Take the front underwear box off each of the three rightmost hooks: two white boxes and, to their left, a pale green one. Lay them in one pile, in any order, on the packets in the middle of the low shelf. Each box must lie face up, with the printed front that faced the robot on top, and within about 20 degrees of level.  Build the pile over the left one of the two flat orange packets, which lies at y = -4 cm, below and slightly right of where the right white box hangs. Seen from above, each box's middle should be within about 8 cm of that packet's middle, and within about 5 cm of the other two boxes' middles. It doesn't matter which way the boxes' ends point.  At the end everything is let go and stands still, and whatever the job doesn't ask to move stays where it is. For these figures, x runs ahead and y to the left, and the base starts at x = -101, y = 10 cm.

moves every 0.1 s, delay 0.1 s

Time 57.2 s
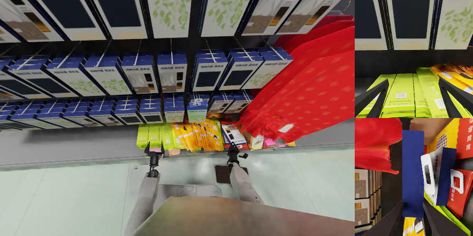C558 R618733334528516595506598481027e585652204 L461699324499486599600500501089e461648178 E500558

R503497514502503502500
R503497515502503502500
R504498514502503502500
R502498512502502502500
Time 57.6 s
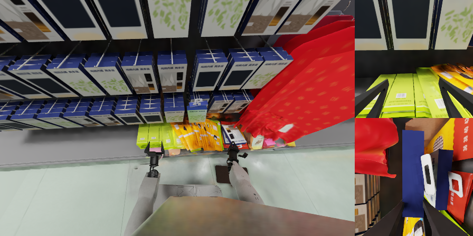C558 R620734337530517594503598481027e584652207 L461699324499486599600500501089e461648178 E500558

R502496509
R502494507
R503495506
R503495506
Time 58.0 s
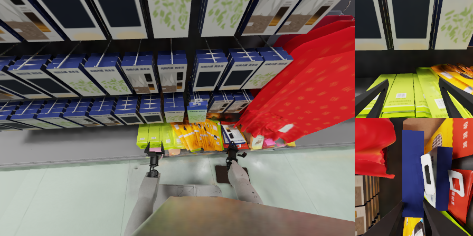C558 R619735338531518593501598481027e583652209 L461699324499486599600500501089e461648178 E500558

R503494506
R502495505
R501497504
R500499502
L500502500
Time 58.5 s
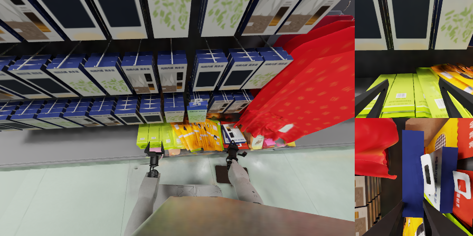C558 R620733339531516594501598483027e583652209 L461699324499486599600500501089e461648178 E500558

R501502500
R501502500
R500502500
R500502500
R500502500
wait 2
R500502500
R499506502
R499509504
R498510505
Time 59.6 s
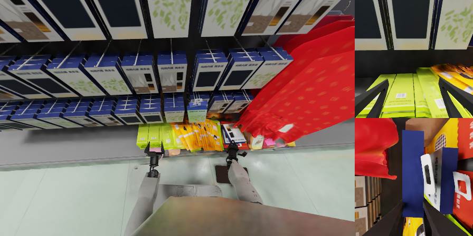C558 R620735339532516593501598482027e583652211 L461699324499486599600500501089e461648178 E500558

R498508506
R498506505
R497507504
R497508503 L500502500
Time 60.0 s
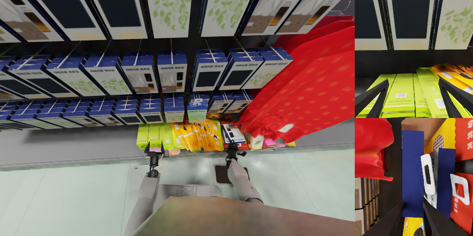C558 R621736341532516593501599483027e583652215 L461699324499486599600500501089e461648178 E500558

R497508503
R498505503500500500515
R498504501500500500515
R497504500500500500511
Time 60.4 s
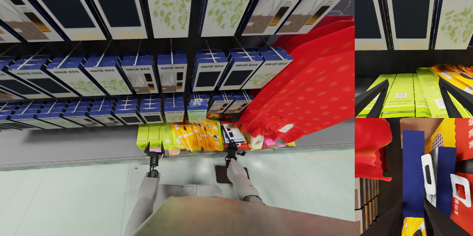C558 R621737342532514594502599485039e583652217 L461699324499486599600500501089e461648178 E500558

R498506498
R498506498
R498505498
R498505499 L500502500
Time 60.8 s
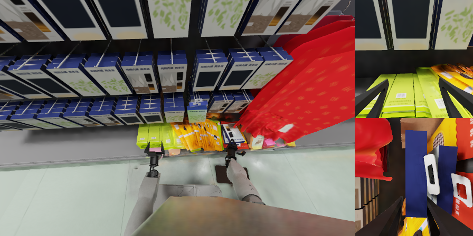C558 R620737342533514593501599484041e582652217 L461699324499486599600500501089e461648178 E500558

R499504499
R500503499
R500502500
R500502500
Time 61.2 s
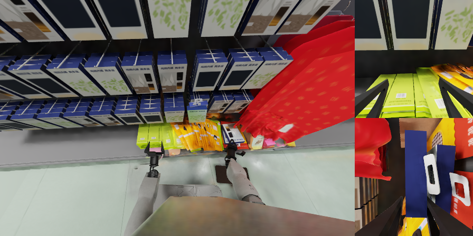C558 R620738342532515593501599484041e582652217 L461699324499486599600500501089e461648178 E500558

R500502500
L500502500
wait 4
L501502499
hold
hold
R501499502493500502522
R501497503486500504522
R501491505486499505531
R505494503485499505520
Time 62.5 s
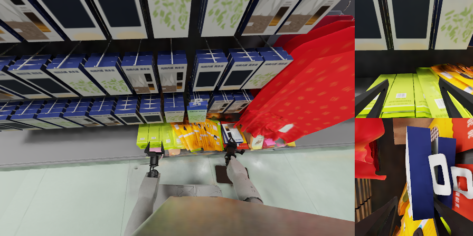C558 R618737345530531590495595469069e584652213 L461699324499486599600500501089e461648178 E500558

R507497503484500505517
R506496505484500504508
R503498505484500505500
R502498505484500505500 L500502500
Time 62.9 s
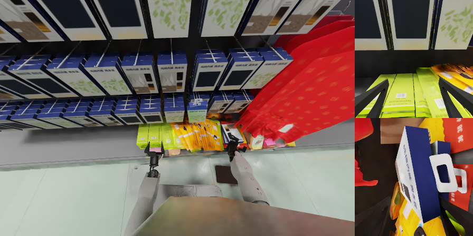C558 R619737345526556579488583445085e588652210 L461699324499486599600500501089e461648178 E500558

R502499500486500505500
R501499497487500504500e503501503
R498497488489500504500e500502493
R496494481491500503500
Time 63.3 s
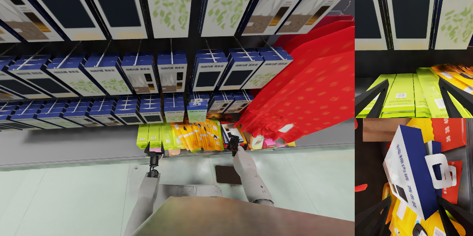C558 R619737343522572565483569429085e590651208 L461699324499486599600500501089e461648178 E500558

R493489474497494499500
R494491464499489495500
R498496463500489494500
R501495461500488494494
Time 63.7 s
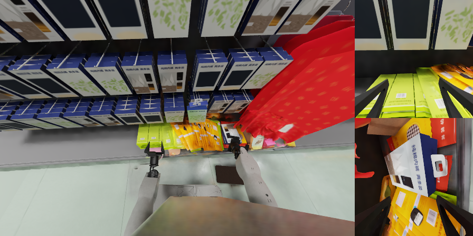C558 R615731334517572567493569428085e594649198 L461699324499486599600500501089e461648178 E500558

R497490464501486493494
R496489472501488494495e513491466
R497489471501488493495e514489467
R493487467502485493495
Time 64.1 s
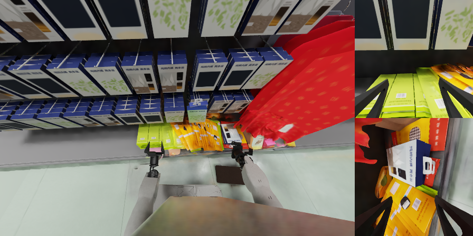C558 R614725323512569571511570429077e601645184 L461699324499486599600500501089e461648178 E500558

R489482470503482492494
R494485473501482491500
R494484484501482491495
R491480494502481491500
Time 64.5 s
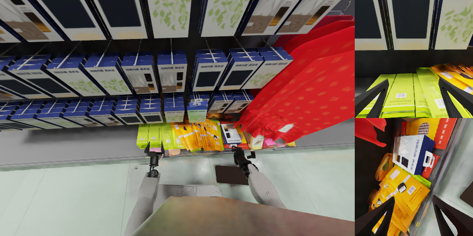C558 R609718314501566575536570438070e610638174 L461699324499486599600500501089e461648178 E500558

R489477500503482491494
R490479500503482491500e525487497
R489480499503482492494
R488481497502482492500
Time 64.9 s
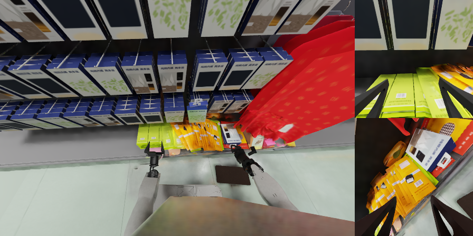C558 R604708316489562577558568454063e621632174 L461699324499486599600500501089e461648178 E500558

R486481498502482491494
R487478501503482491500
R487478501503482491494
R486478501502482491500
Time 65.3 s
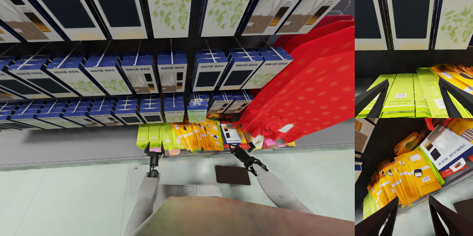C558 R597698316477561576574561473055e632626176 L461699324499486599600500501089e461648178 E500558

R486479501502482491495
R485478502503481491500
R485478503503482491495e522487514
R486476505503482491500e521488516
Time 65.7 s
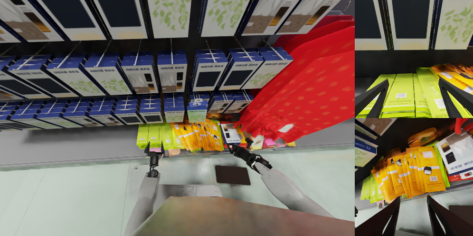C558 R591690315466563570586552496049e642620180 L461699324499486599600500501089e461648178 E500558

R485476506503482492495
R484477505503482492500
R486476506503482491500
R486475507504482491500
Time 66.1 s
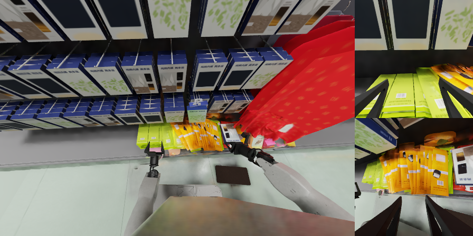C558 R584681317456564562589542519044e649614188 L461699324499486599600500501089e461648178 E500558

R485476507504482491500
R487476507503482491500
R487475507503482491500
R488474509504482491500
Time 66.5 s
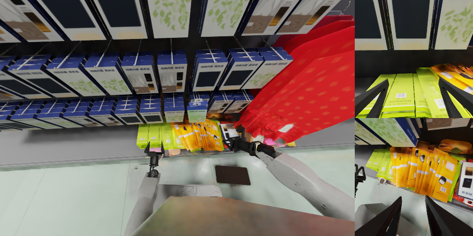C558 R577671318448567552584531544044e656608198 L461699324499486599600500501089e461648178 E500558

R487473511504482491500
R487472513504483492500
R487468518505483492500
R487467520505483491500
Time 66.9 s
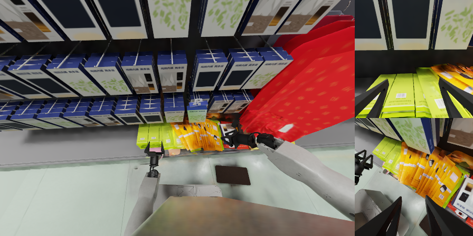C558 R570661321443571542574520565044e660604210 L461699324499486599600500501089e461648178 E500558

R486467522504482491500
R484464524504480490500e502491548
R482461529505478489500e500490555
R482458533506476488500e498488562
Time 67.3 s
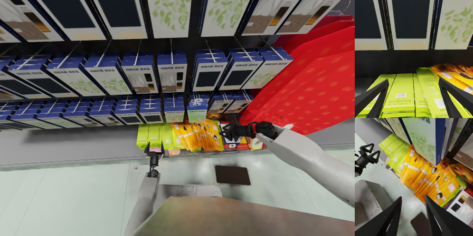C558 R565653325442574534562513577044e661602220 L461699324499486599600500501089e461648178 E500558

R480456538506473486500e494487571
R479454542506470485500e491484578
R476454547507467483500e486483586
R475453552507464482500e482480594
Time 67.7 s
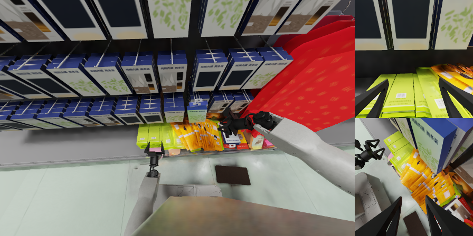C558 R562647330442577527550507586044e660600231 L461699324499486599600500501089e461648178 E500558

R472455556508461480500e477478600
R472458559508460479500e472476604
R477462554507464480500e475476593
R481466549507468482500e477476584
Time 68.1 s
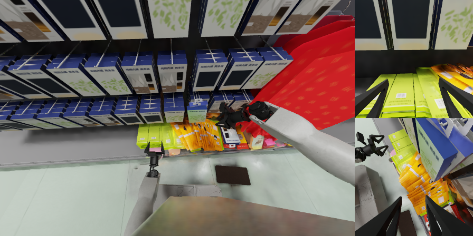C558 R557643336443579520536502593044e658599242 L461699324499486599600500501089e461648178 E500558

R482469550507468481500e475476583 L499502500
R484472550507470482500e474476579
R486475548506472483500e473477574
R487478545506474484500e474479567
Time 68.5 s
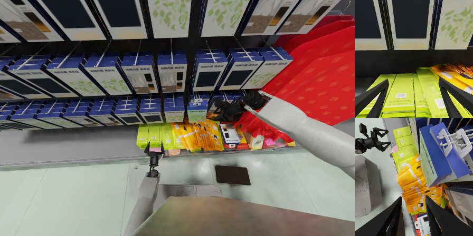C558 R554639342446583514519496598044e654597254 L461699324499486599600500501089e461648178 E500558

R490481540505478486500e477481557
R492484535505482488500e479483548
R493487530504486491500e482487539
R494490524503490493500e486491529
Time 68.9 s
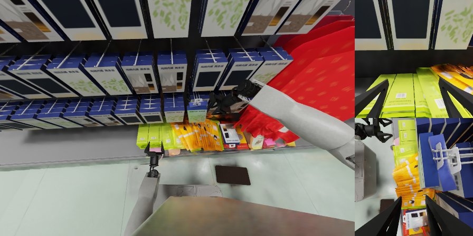C558 R551636351454588507499492600044e649593265 L461699324499486599600500501089e461648178 E500558

R495492518503494497500
R497498509501496499500
R500504502
R502505502
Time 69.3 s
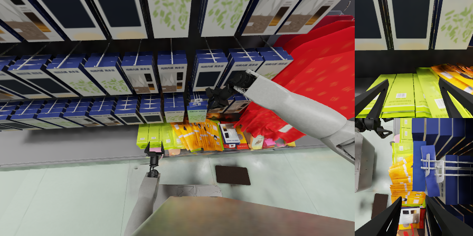C558 R549634355456590506492490599044e646591272 L461699324499486599600500501089e461648178 E500558

R501503501
R501503500
R501503500
R501503500
R501503500
R501502500
hold
hold
R500502500
R500502500
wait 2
R498509502501501500500
R497516504
R495521504500502500500
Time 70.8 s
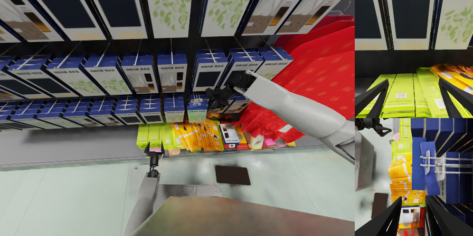C558 R550635357456590507493489599044e645591272 L461699324499486599600500501089e461648178 E500558

R493522502
R491521500
R491519500
R493514500
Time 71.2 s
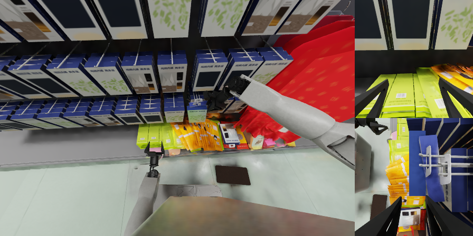C558 R547642358457590507494489599044e643594273 L461699324499486599600500501089e461648178 E500558

R494512499
R495510500
R495510500
R494511499
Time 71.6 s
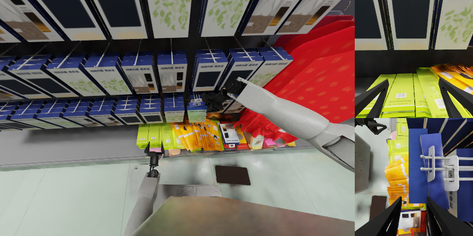C558 R546645358457590507494490599044e641596273 L461699324499486599600500501089e461648178 E500558

R495509499
R495508499
R495508500
R495508500
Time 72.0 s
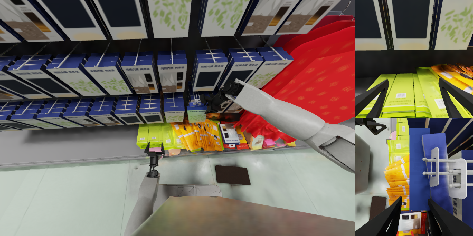C558 R544647358456590507494489599044e640597273 L461699324499486599600500501089e461648178 E500558

R497506499500500500494
R499504499500500500494
R500503500500500500488
R499503500500500500488
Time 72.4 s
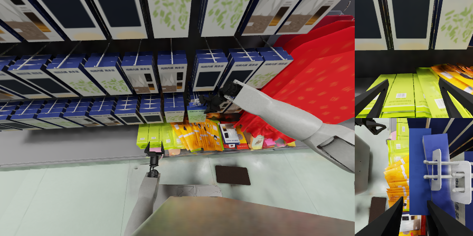C558 R543648357456590507494490599034e640598273 L461699324499486599600500501089e461648178 E500558

R499503500500500500488
R499503499500500500488
R499503499500500500488
R499503499500500500488
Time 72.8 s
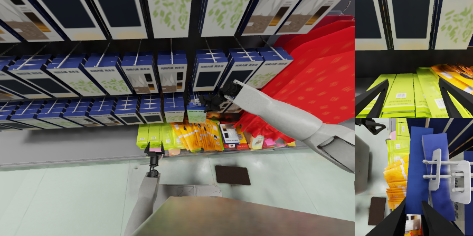C558 R543648358456590507494489599020e640598273 L461699324499486599600500501089e461648178 E500558

R500503499500500500489
R500503499500500500490
R500503499500500500494
R500503499500500500494
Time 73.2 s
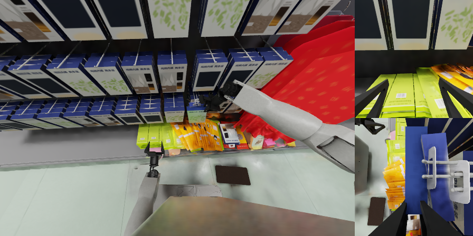C558 R543648358456590508494489599018e640598273 L461699324499486599600500501089e461648178 E500558

R500502499500500500494
R500502500500500500504
R500502499
R500502499 L500502500
R500502500
R500502500
R500502500
R501502499
R500502500
R500502500
hold
R500502500
R500502500
R501501499
R500499498
R500499496
R499498495
R498498492
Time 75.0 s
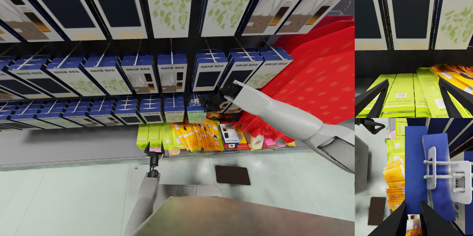C558 R543648357457590508495488599019e640598273 L461699324499486599600500501089e461648178 E500558

R498497490
R498498485
R498499481
R497501472
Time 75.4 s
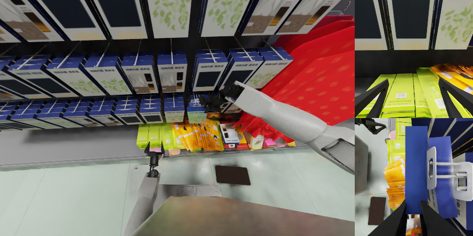C558 R543648352457590507494489599019e643598270 L461699324499486599600500501089e461648178 E500558

R499500471
R505500470501506505500
R510502471501511510500
R512504478501510509500
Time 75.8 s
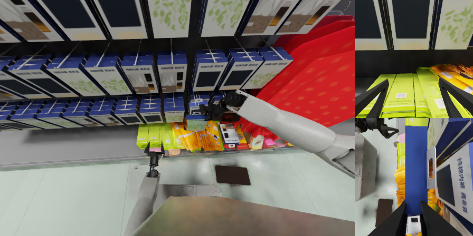C558 R543648340452587510500489599019e648599261 L460699324499486599600500501089e461648178 E500558

R514512472499511509500e521506458
R513511469499512511500
R510506477500509509500e517502464
R511509475500511511500e518499459
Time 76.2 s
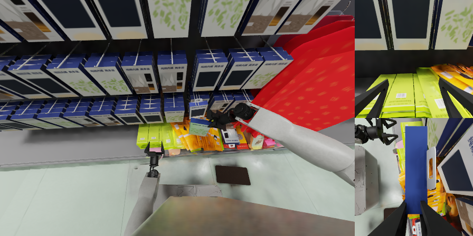C558 R547652330444581514514492599019e655600246 L461699324499486599600500501089e461648178 E500558

R515511475500514513500
R516513478500514513500e518492457
R513510483500511510500e514493467
R513511485500512510500e513492469
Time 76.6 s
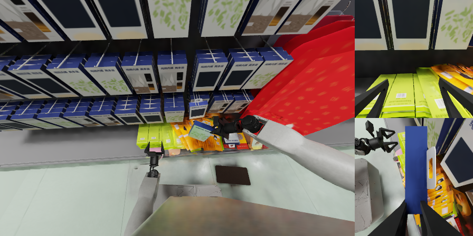C558 R552656323436573523530496595019e661598234 L461699324499486599600500501089e461648178 E500558

R510508490500508507500
R510509491500508508500
R507503498502507507500
R511507495502510509500
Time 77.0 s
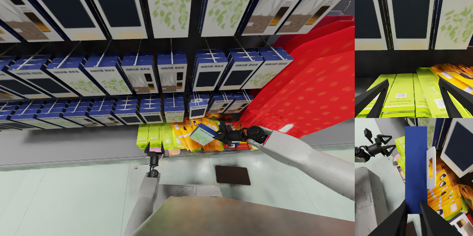C558 R556660319432566532542500591019e664595224 L461699324499486599600500501089e461648178 E500558

R514514488500512512500
R519517487500515513500
R521522485499514512500
R520521488500514513500
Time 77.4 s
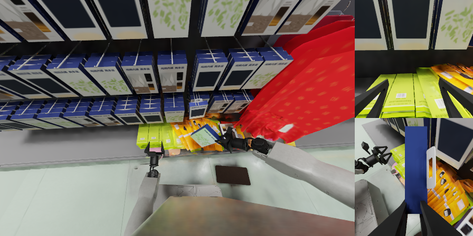C558 R561667312428555543556510582019e667592216 L461699324499486599600500501089e461648178 E500558

R519519491500515514500
R520518494500516513500
R520519495500515513500
R519519496501515513500
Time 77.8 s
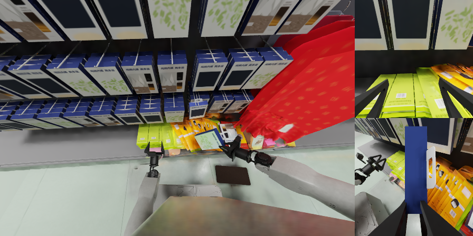C558 R569675308429542557569523569019e667592209 L461699324499486599600500501089e461648178 E500558

R519518499501515513500
R518517500501515514500
R518515503501515514500e489521483
R518514505501515514500e487523482
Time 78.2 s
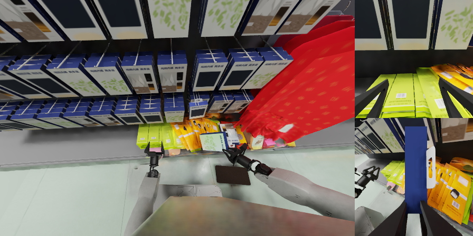C558 R577683307436530571576536553019e665596203 L461699324499486599600500501089e461648178 E500558

R518513506501515514500
R517515503500515514500
R519511508501515514500
R520510510502515514500
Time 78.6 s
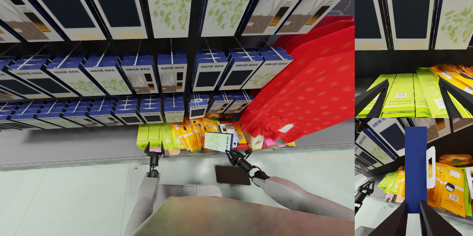C558 R585689306447520583577553536019e660603197 L461699324499486599600500501089e461648178 E500558

R521509511502515513500
R521510511501515513500
R520510511501515513500
R521511511501515513500
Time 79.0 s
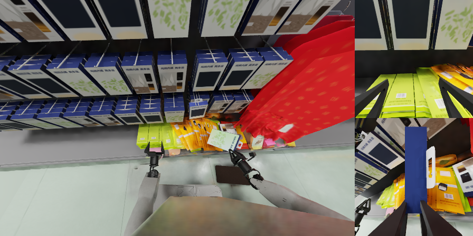C558 R593694309463513592572567520019e653611192 L461699324499486599600500501089e461648178 E500558

R520510511502515513500e474528484
R519510513502515513500e471529484
R517513512501516514500
R515515511500515514500
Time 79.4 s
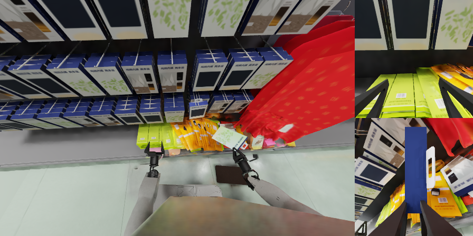C558 R602699313481508598561579505019e644620187 L461699324499486599600500501089e461648178 E500558

R516513513501514514500
R517512515502514513500
R517513518502515513500
R515513522502515513500
